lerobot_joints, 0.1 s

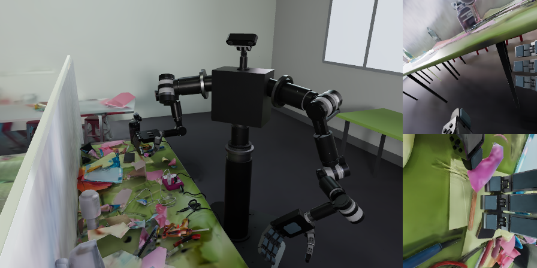R joints 26 -70 -100 -73 78 -94 -26, 61 -623 53, -4 -10 -99, -26 96 -9, 24, tips -108 -67 130, -100 -100 124, -73 -114 125, -50 -133 119. L joints -74 -66 -142 87 -66 -108 -2, 472 433 -14, 88 34 -33, 32 -94 -9, 114, tips -111 41 144, -161 175 130, -135 196 130, -109 215 122. Torso joints 35. Base. Camera 1522 566 878, -83 -44 -34, -47 88 0
{"right_j1.pos": 25.9, "right_j2.pos": -70.0, "right_j3.pos": -100.1, "right_j4.pos": -73.4, "right_j5.pos": 77.7, "right_j6.pos": -93.8, "right_j7.pos": -26.1, "right_grip.pos": 21, "right_thumb_x.pos": -108.4, "right_thumb_y.pos": -66.6, "right_thumb_z.pos": 130.0, "right_index_x.pos": -99.8, "right_index_y.pos": -99.7, "right_index_z.pos": 124.3, "right_middle_x.pos": -72.8, "right_middle_y.pos": -114.4, "right_middle_z.pos": 125.5, "right_ring_x.pos": -50.2, "right_ring_y.pos": -132.8, "right_ring_z.pos": 118.5, "left_j1.pos": -74.3, "left_j2.pos": -65.9, "left_j3.pos": -141.8, "left_j4.pos": 86.6, "left_j5.pos": -66.4, "left_j6.pos": -108.4, "left_j7.pos": -2.4, "left_grip.pos": 100, "left_thumb_x.pos": -111.2, "left_thumb_y.pos": 41.4, "left_thumb_z.pos": 144.0, "left_index_x.pos": -161.2, "left_index_y.pos": 174.6, "left_index_z.pos": 129.7, "left_middle_x.pos": -135.3, "left_middle_y.pos": 196.0, "left_middle_z.pos": 129.8, "left_ring_x.pos": -109.2, "left_ring_y.pos": 215.4, "left_ring_z.pos": 121.5, "t1.pos": 34.5, "forward.pos": 0.0, "left.pos": 0.0, "turn_left.pos": 0.0}

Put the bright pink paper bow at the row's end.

{"right_j1.pos": 25.4, "right_j2.pos": -73.5, "right_j3.pos": -103.2, "right_j4.pos": -64.4, "right_j5.pos": 75.8, "right_j6.pos": -100.0, "right_j7.pos": -19.0, "right_grip.pos": 21, "right_thumb_x.pos": -108.5, "right_thumb_y.pos": -66.5, "right_thumb_z.pos": 130.0, "right_index_x.pos": -100.2, "right_index_y.pos": -100.2, "right_index_z.pos": 124.1, "right_middle_x.pos": -73.0, "right_middle_y.pos": -114.6, "right_middle_z.pos": 125.6, "right_ring_x.pos": -50.2, "right_ring_y.pos": -132.8, "right_ring_z.pos": 118.6, "left_j1.pos": -74.3, "left_j2.pos": -65.9, "left_j3.pos": -141.8, "left_j4.pos": 86.6, "left_j5.pos": -66.4, "left_j6.pos": -108.4, "left_j7.pos": -2.4, "left_grip.pos": 100, "left_thumb_x.pos": -111.4, "left_thumb_y.pos": 41.5, "left_thumb_z.pos": 143.9, "left_index_x.pos": -160.6, "left_index_y.pos": 173.9, "left_index_z.pos": 130.0, "left_middle_x.pos": -135.4, "left_middle_y.pos": 196.2, "left_middle_z.pos": 129.8, "left_ring_x.pos": -108.7, "left_ring_y.pos": 214.8, "left_ring_z.pos": 121.8, "t1.pos": 34.5, "forward.pos": 0.0, "left.pos": 0.0, "turn_left.pos": 0.0}
